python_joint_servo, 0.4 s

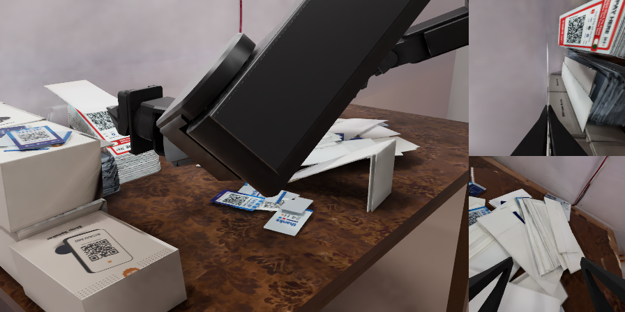R joints -37 52 66 -82 -46 -9 14, 529 -318 120, 81 21 -55, 43 -85 30, 99. L joints 15 -44 -42 81 -45 24 -29, 511 345 173, 100 9 4, 4 -1 -100, 1. Camera -189 734 358, 68 -65 -33, -69 -72 -1
right.servo_j([-0.643, 0.908, 1.144, -1.437, -0.805, -0.155, 0.242])
right.gripper.move(0.099)
left.servo_j([0.254, -0.771, -0.737, 1.420, -0.781, 0.413, -0.513])
left.gripper.move(0.001)

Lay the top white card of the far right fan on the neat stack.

right.servo_j([-0.742, 0.857, 1.061, -1.211, -1.109, -0.057, 0.484])
right.gripper.move(0.100)
left.servo_j([0.260, -0.667, -0.687, 1.193, -0.814, 0.497, -0.593])
left.gripper.move(0.000)
